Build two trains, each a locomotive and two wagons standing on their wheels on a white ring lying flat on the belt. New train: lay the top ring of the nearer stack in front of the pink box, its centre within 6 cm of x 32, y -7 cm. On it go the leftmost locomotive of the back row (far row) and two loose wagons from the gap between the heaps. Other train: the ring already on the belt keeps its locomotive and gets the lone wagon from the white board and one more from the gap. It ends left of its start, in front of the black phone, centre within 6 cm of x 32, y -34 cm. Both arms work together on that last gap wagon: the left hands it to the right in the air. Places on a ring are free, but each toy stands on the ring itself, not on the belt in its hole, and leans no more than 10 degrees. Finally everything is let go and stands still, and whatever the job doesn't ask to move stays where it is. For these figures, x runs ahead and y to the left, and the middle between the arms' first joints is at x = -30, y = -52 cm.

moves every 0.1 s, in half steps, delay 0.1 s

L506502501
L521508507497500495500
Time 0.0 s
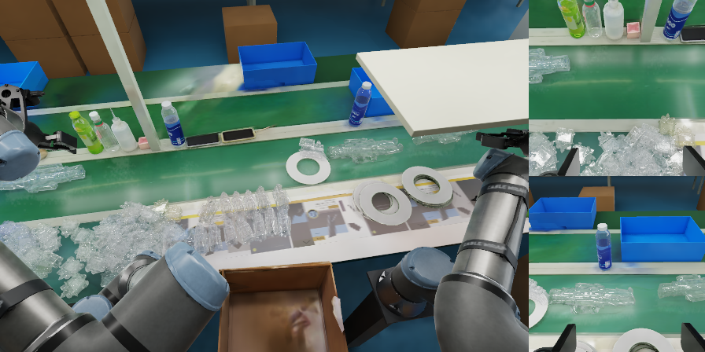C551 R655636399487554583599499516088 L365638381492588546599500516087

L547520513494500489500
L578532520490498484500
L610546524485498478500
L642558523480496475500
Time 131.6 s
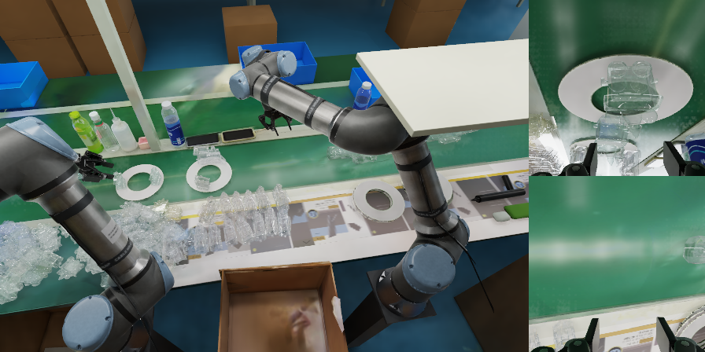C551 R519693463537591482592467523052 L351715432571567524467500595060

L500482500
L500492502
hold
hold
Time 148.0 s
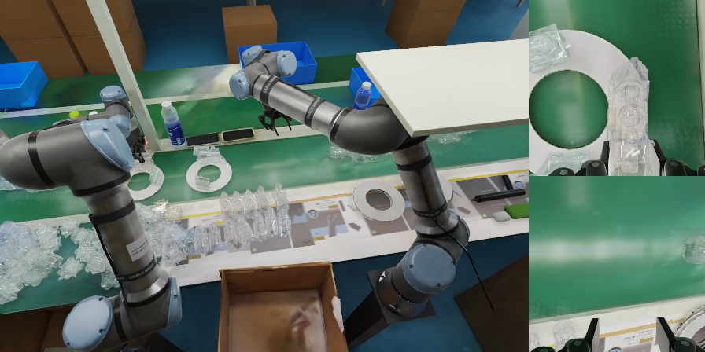C551 R519693463537591482592467523052 L372724456500600500495500600037

L500510500
L500510500
L500508500
L500500500
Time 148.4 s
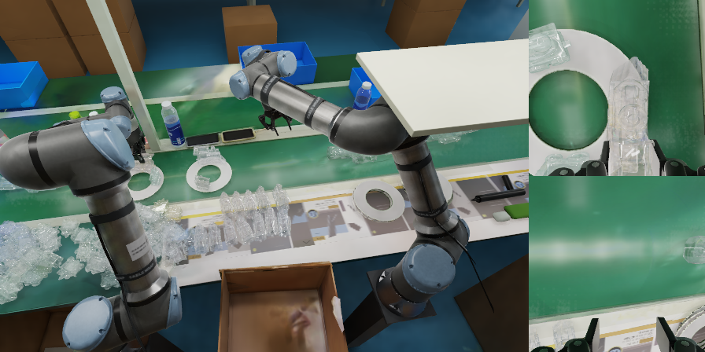C551 R519693463537591482592467523052 L372725456500600500495500600037

hold
L500498498
L502496498
L502494498
L502494498
L502494498
L502494498
L502494500
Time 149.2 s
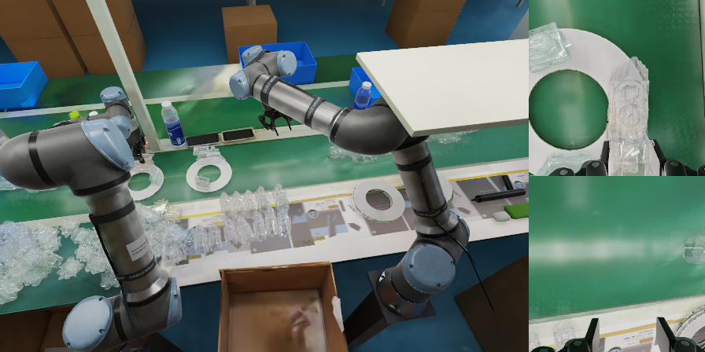C551 R519693463537591482592467523052 L372724456500600500495500600037

L502496500
hold
hold
hold
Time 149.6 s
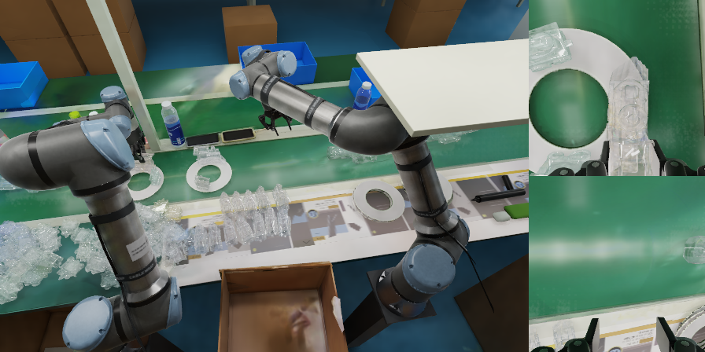C551 R519693463537591482592467523052 L372724456500600500495500600037

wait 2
L500502500500500500514
L500502500500500500514
L500502500500500500514
L500502500500500500514
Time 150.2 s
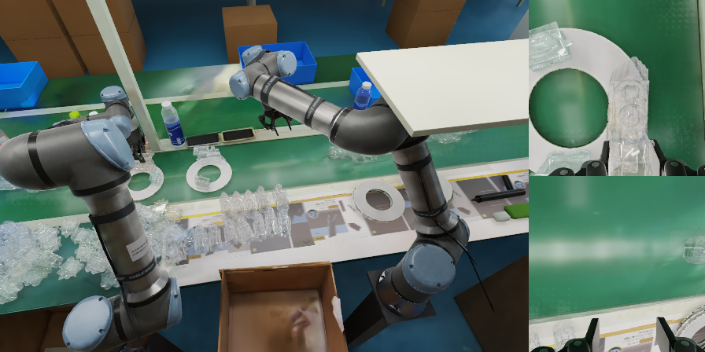C551 R519693463537591482592467523052 L372724456500600500495500600037

L500492500500500500514
L500480500
L500458500
L500438500
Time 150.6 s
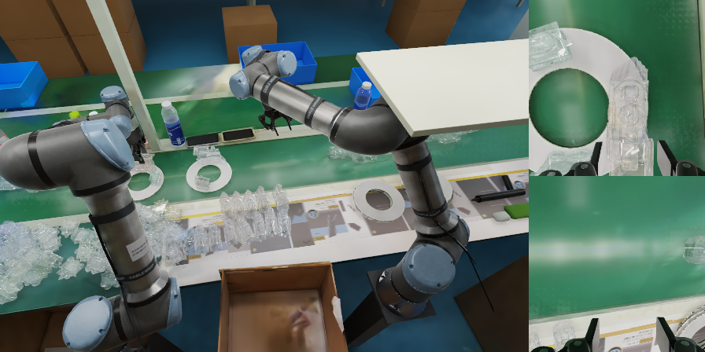C551 R519693463537591482592467523052 L372723456500600500495500600051

L499414490501516504500
L501396478503530509500
L501414478503530509500
L503438482503524509500
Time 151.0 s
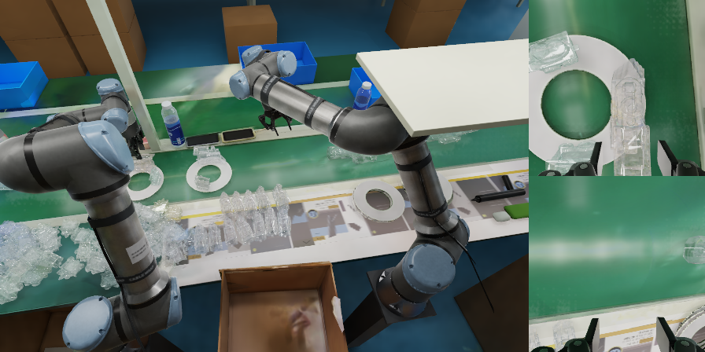C551 R519693463537591482592467523052 L372713454498600501502499600051

L502464488501514504500
L501482492500508502500
L501490496
L501496496
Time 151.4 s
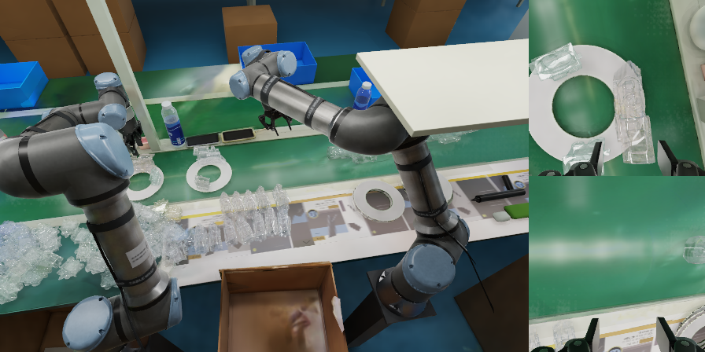C551 R519693463537591482592467523052 L372709453496600502508499600051

hold
hold
hold
hold
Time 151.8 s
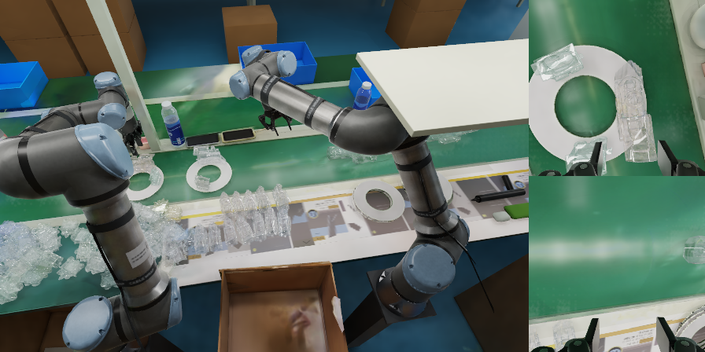C551 R519693463537591482592467523052 L372708452496600501509499600051

L494502497
L476506484502504500500
L451510462504508503500
L421518436506514503500
L393524405506520503500
L373532374507526505500
L361538346507530507500
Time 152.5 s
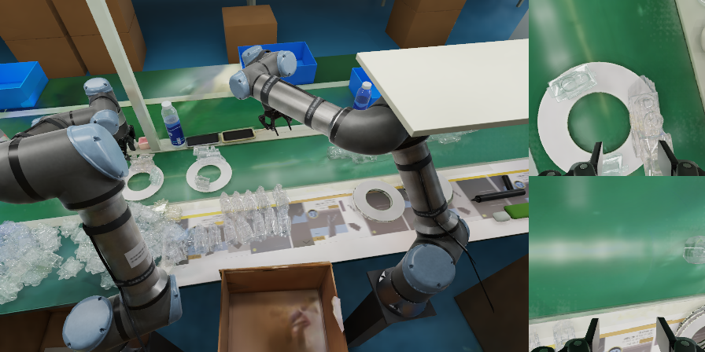C551 R519693463537591482592467523052 L362710444496600504515497599051

L357546319507534509500
L362550297507536509500
L375556281506538511500
L394558272504540513500
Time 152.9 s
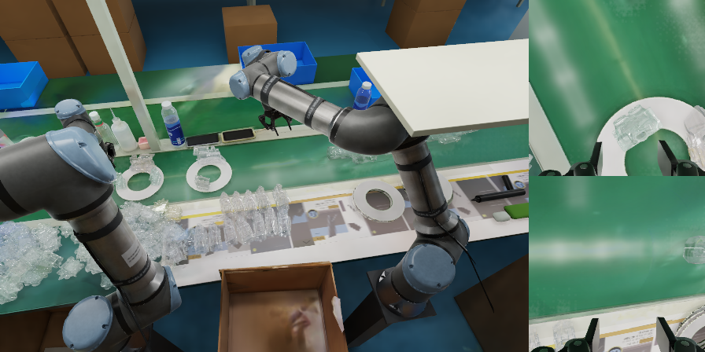C551 R519693463537591482592467523052 L345716422493599507529495595051

L417560269504540515500
L438560276502538516500
L461558290502536516500
L478554311500532516500
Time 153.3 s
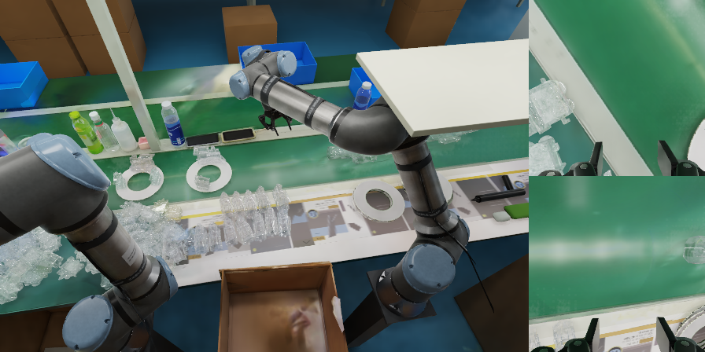C551 R519693463537591482592467523052 L335723395488599510545496589051

L492546337500528514500
L499538368498524512500
L504528404499518508500
L503520438499512506500
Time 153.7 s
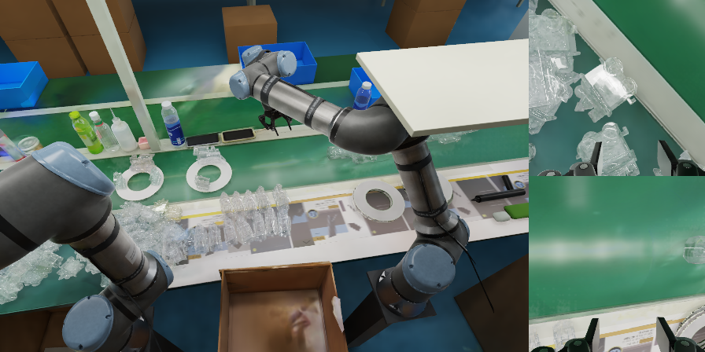C551 R519693463537591482592467523052 L334728376484598512555499583051

L503512464500506502500
L501506482
L501504492
hold
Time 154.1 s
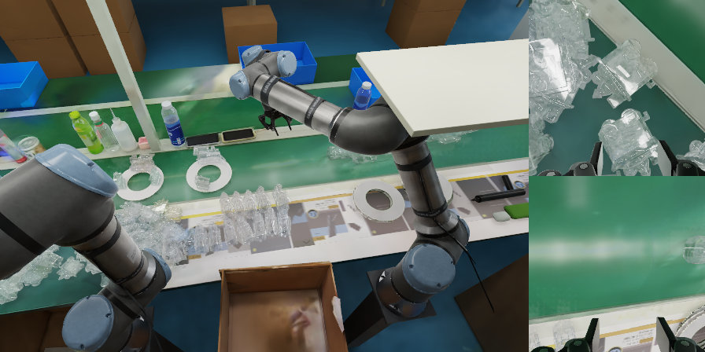C551 R519693463537591482592467523052 L334729372483598512557500582051

hold
hold
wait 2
L498508502500500500533
L497514504500500500533
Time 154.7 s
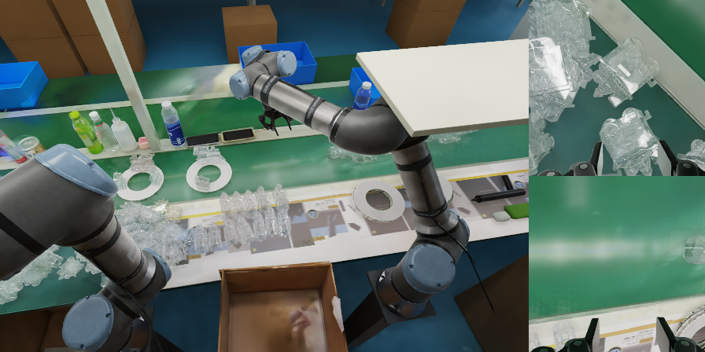C551 R519693463537591482592467523052 L334729372483598512557500582051

L497522504500500500533
L497522504500500500533
L497524504500500500522
L497522504500500500509
